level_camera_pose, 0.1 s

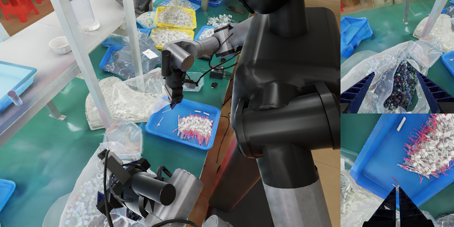R 11 733 641, 1 100 0, 38 0 -93, 9. L -166 584 230, -64 61 46, 60 2 80, 103. Camera 819, 0 77 63, 100 0 0
R503683410501600500538500407009 L459646308436561546560502580103

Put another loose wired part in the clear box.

R509681426500600500532500405000
